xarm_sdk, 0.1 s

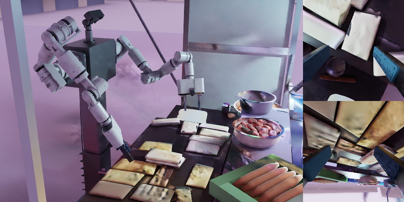R 457 -503 131, 43 25 -87, -50 86 0, 75. L 577 183 109, 21 -35 -91, -91 -42 -4, 77. Camera 990 -1678 847, -32 88 -34, 94 34 0
right.set_servo_cartesian([457.3, -503.1, 131.0, 179.9, 29.8, -149.8])
right.set_gripper_position(682)
left.set_servo_cartesian([577.3, 183.0, 109.1, -177.3, -23.8, -66.3])
left.set_gripper_position(696)

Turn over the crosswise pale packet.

right.set_servo_cartesian([457.4, -502.9, 130.9, 179.8, 29.8, -149.9])
right.set_gripper_position(672)
left.set_servo_cartesian([571.2, 177.9, 90.2, -180.4, -27.0, -70.0])
left.set_gripper_position(699)
